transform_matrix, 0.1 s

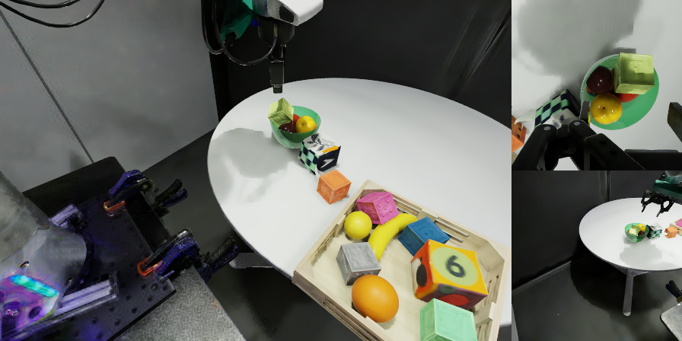R 582 36 224, 24 14 -96, 68 68 27, 75. Camera 149 -385 488, 47 56 -69, 76 -65 -1
matrix: -0.689 0.685 0.237 0.582 0.721 0.679 0.138 0.036 -0.066 0.266 -0.962 0.224; gripper: 0.075

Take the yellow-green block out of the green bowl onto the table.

matrix: -0.645 0.726 0.239 0.608 0.763 0.631 0.140 0.048 -0.049 0.273 -0.961 0.192
